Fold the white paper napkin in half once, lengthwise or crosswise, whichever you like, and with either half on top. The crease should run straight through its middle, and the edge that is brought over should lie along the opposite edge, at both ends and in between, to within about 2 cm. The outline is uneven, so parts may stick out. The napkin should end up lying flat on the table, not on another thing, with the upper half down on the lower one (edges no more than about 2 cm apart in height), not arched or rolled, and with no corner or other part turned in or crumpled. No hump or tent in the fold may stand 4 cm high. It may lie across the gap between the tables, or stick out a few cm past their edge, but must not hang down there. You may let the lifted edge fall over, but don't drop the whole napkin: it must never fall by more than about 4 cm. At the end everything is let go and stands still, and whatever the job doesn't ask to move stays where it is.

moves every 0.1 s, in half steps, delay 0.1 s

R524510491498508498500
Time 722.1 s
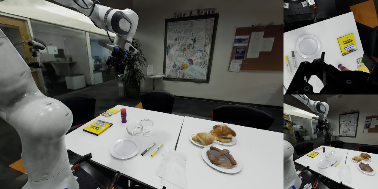C517 R456530427463593500435474571087e420456325

R547520485497514495500
R579538471497524493500
R594546468495530493500
R603554463493532491500
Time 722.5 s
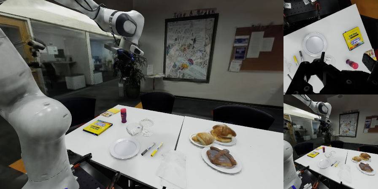C517 R471536422467594503447479582087e422456326

R602554467493532491500
R602556469494532489500
R602558465493534491500
R600562464493534491460
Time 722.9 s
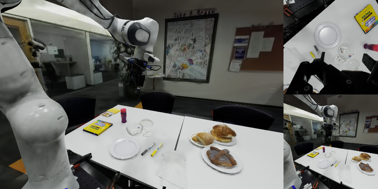C517 R493548414475597506469486594087e426456330

R600564468493532491460
R598566470492532489460
R598568470491534491463
R595572472493534491473
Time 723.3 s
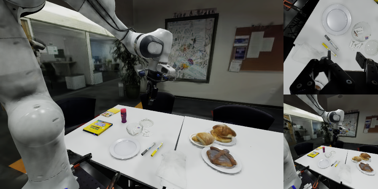C517 R514563408483598505494494600053e435457337

R595576472493532491484
R589582475494532489494
R584584476494534489500
R578590477493534491500
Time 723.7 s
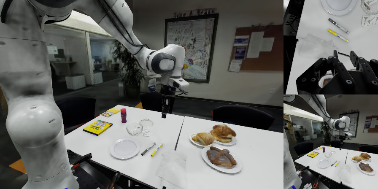C517 R533581401491600504520498598036e447461347

R576594481491532491500
R564590489493530491500
R552584492495528491500
R533558493497520495500
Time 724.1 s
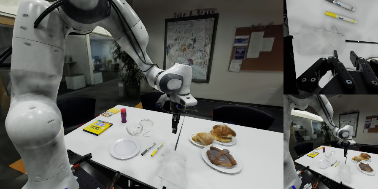C517 R547601398498600500542501591036e458468356

R523542497497512495500
R510516503498506498500
R502502502
R500494500
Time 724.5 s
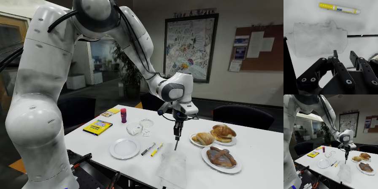C517 R549606398500600499547501588036e463471359

R500496498
hold
hold
R503520509500498500500
R506540515500496500500
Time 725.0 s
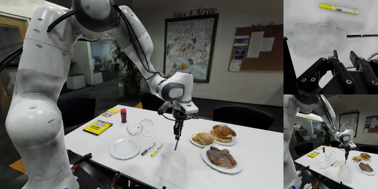C517 R549606397499600498546502589036e464473361

R510574528500494500500
R511590532502492500500
R510588526502492500500
R510580516502494500500
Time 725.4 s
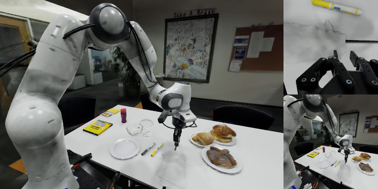C517 R550624403499600498541502591036e470481367

R505554509
R503538509502496498500
R501514504
hold
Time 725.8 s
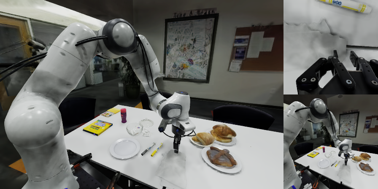C517 R551633404500600498539501592036e475487370

hold
hold
hold
hold
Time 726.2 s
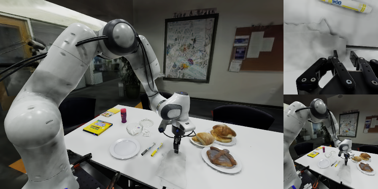C517 R551633404500600499539501592036e475487370

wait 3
R502506500
R502512500
R502516500
R504514501
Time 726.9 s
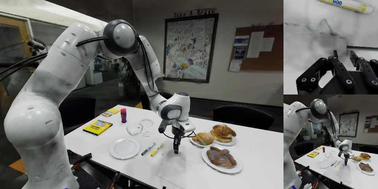C517 R551635404500600499539501592036e476488370

R504512503
R504512503
R504516503
R502518500
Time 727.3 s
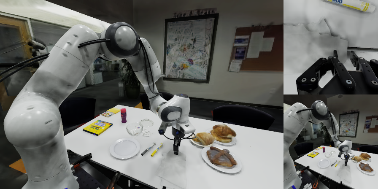C517 R551636404500600499539501592036e477489371

R500500500
hold
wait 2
R500502500500500500464
R500502500500500500464
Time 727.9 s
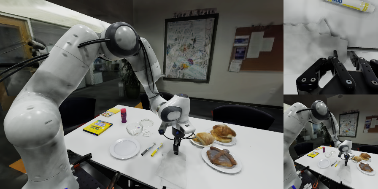C517 R551636404500600499539501592032e476489370

R500500500500500500468
R498502500500500500478
R498504498500500502489
R500502498500500500492
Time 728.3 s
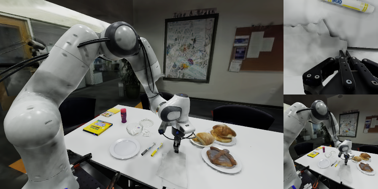C517 R551635404500600499539501592009e476488370

R500502500500500500492
R500502500500500500492
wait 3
R500482498502500502492
R500462498503500505492
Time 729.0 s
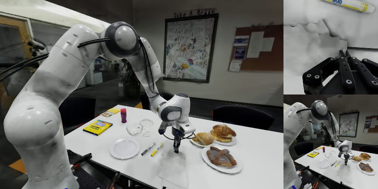C517 R551635404499600499539501592009e476487369

R498432490509496505492
R492416483513494506492
R485416467518494503492
R483420463523492497492
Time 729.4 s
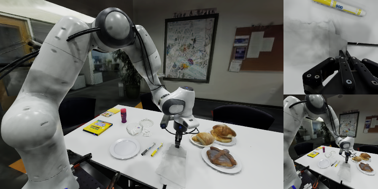C517 R550620400496600508536494593009e471478361

R479428452523494493492
R477434440523498493492
R472446429523498493492
R471456423524498491492
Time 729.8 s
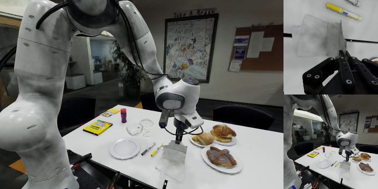C517 R546606387500597525533477592009e463468348

R470484415524498491492
R468504414524496491492
R471530421524496491492
R476538430522498491492
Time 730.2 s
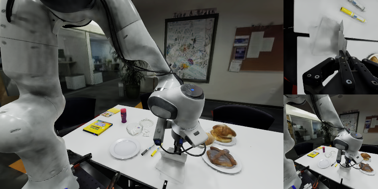C517 R539607368504591540529460587009e459464339

R481552440522498489492
R484562445522496489492
R490562458522496489492
R497556469520498491492
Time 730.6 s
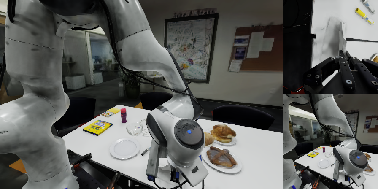C517 R534619356509584554525445580009e466468334

R502540486513500494492
R501528492509498495492
R504508501
R504500501
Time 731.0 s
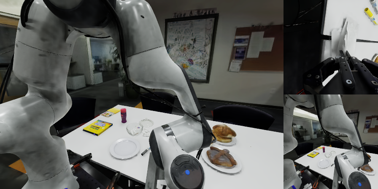C517 R534626354511579560522439576009e473473331

R504496501
R504496501
R504498501
hold
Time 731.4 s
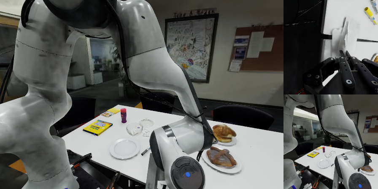C517 R534626354512579560522439576009e474473330

hold
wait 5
R498500500500500500540
R498500498500500500540
R497496495500500500540
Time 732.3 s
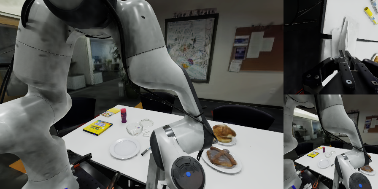C517 R534626354512579560522439576021e473473331

R497490493500500500540
R494470487496500501540
R491452480491500503540
R489424478485500504537
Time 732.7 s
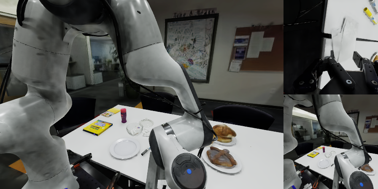C517 R534621351511581558522442578060e467469331

R489410482483500508528
R492414489483500508518
R493430491483500506508
R493470493491500505500
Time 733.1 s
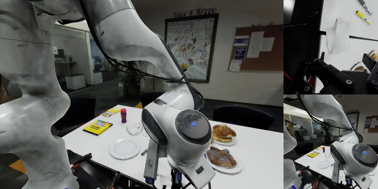C517 R533603348508588547524453585088e453461332

R494494497
R498508498
hold
hold
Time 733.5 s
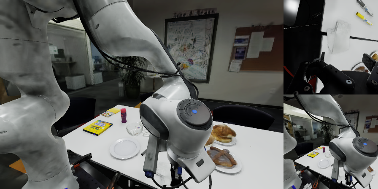C517 R532602347507589546525454585087e449460332

hold
hold
hold
hold
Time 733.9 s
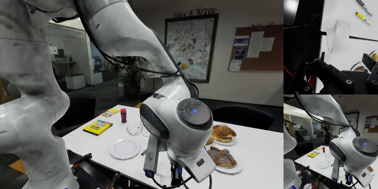C517 R532602348507588546525454585087e450460332

hold
hold
hold
hold
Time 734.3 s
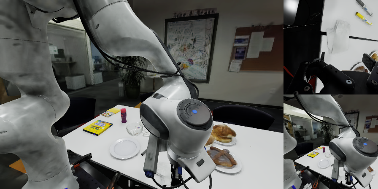C517 R532602348507588546525454585087e450460332

hold
hold
hold
hold
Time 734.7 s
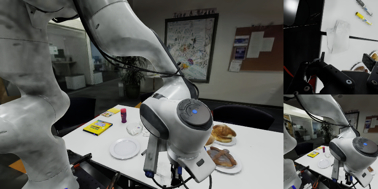C517 R532602348507588546525454585087e450460332

hold
hold
hold
hold
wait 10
done
